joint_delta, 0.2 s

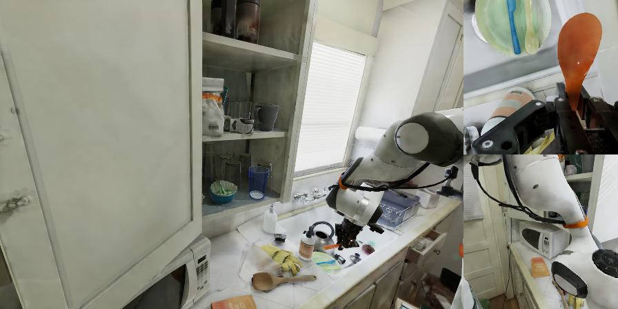R joints -12 13 -32 -147 49 161 -139, 313 -343 318, 19 -3 -98, -75 64 -16, 15. Camera 225 563 943, 64 -72 -26, -74 -67 5

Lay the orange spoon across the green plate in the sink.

R346662582681563403376485
